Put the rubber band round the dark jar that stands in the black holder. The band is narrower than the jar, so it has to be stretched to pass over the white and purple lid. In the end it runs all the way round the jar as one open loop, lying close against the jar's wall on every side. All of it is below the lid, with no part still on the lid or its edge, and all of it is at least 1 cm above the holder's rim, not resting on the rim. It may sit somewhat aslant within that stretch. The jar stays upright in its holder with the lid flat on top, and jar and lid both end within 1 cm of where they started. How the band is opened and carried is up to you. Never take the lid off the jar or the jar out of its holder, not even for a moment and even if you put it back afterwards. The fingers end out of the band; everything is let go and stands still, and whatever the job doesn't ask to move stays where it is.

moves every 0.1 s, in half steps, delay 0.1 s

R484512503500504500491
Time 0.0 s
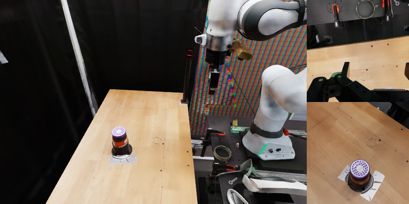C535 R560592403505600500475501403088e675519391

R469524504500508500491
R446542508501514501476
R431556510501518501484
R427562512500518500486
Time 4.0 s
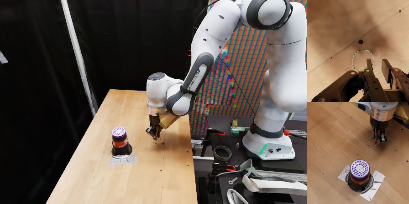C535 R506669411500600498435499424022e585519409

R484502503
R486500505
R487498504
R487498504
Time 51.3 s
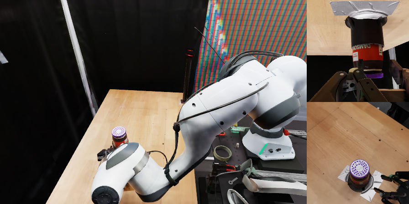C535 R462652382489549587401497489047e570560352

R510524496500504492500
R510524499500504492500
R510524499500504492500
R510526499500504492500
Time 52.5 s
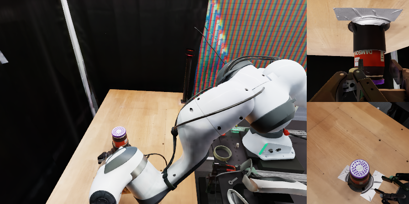C535 R462655381492549587400500490047e569564352

R504498499
R503498500
R503496500
R503496500
R503496500
R503496500
R503498500
R504498502
R504500502
R504500502
R504500502
R504500502
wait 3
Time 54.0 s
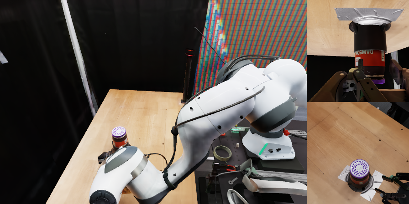C535 R463655381492549587400501491047e569563352

hold
hold
hold
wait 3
R497502503501500501520
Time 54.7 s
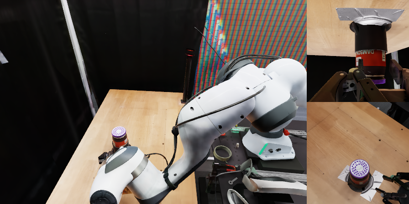C535 R463655381492549587400501490047e569563352

R497502503501500501520
R497500500501500501531
R497498497501500501522
R498486483501500501520
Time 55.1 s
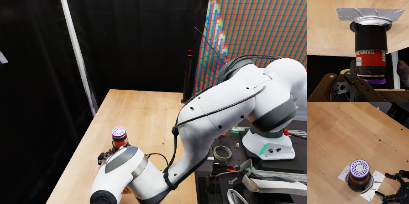C535 R463655381492549587400501490073e569563352

R500474470501500501511
R501460459501500501507
R501448450
R501458462
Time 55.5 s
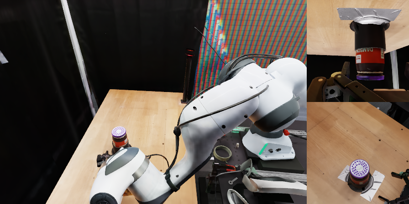C535 R464652377491549587401500490088e570562351

R498472477
R498488491
R496496498
R497498500
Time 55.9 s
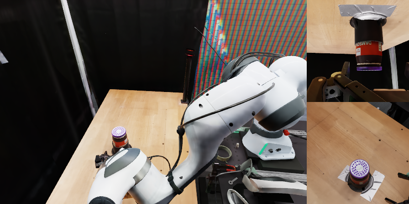C535 R464648374491549587401499490088e571560350

R494500500
R493502498
R493504498
R496508498
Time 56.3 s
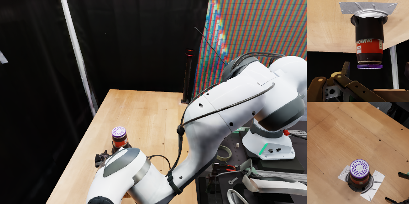C535 R464647374491548587400500490088e571560350

R496508498
R499506499
hold
hold
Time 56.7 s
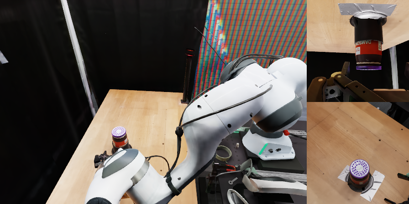C535 R463648374492548587400500490088e571562350

hold
hold
hold
hold
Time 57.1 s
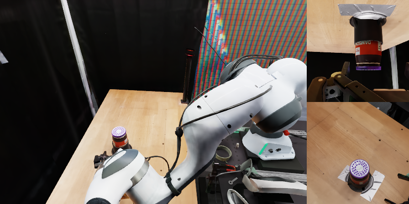C535 R463648373492548587400500490088e570562350

hold
hold
hold
hold
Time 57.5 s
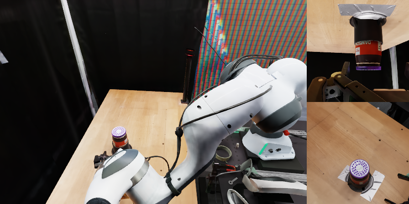C535 R463648373492548587400500490088e570562350

hold
hold
hold
hold
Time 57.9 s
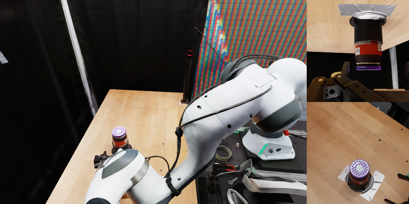C535 R463648373492548587400500490088e570562350

done
